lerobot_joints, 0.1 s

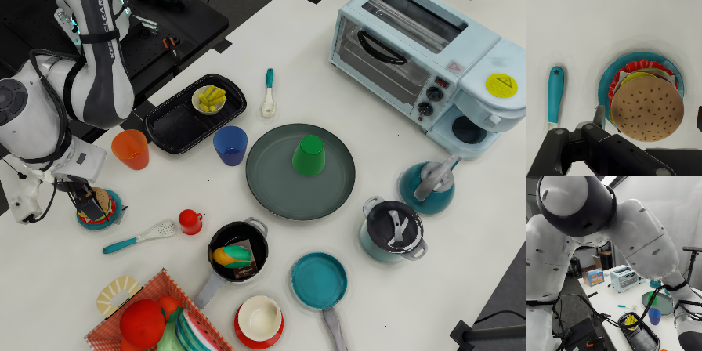R joints -2 27 -36 -129 32 149 -137, 403 -348 51, 0 -1 -100, -96 27 -1, 87. Camera 910 -370 857, -30 34 -89, 75 66 0
{"j1.pos": -2.0, "j2.pos": 26.8, "j3.pos": -36.1, "j4.pos": -129.5, "j5.pos": 31.8, "j6.pos": 148.7, "j7.pos": -136.9, "grip.pos": 100}

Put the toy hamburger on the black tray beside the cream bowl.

{"j1.pos": -3.4, "j2.pos": 28.3, "j3.pos": -35.0, "j4.pos": -128.1, "j5.pos": 32.8, "j6.pos": 148.5, "j7.pos": -137.7, "grip.pos": 95}
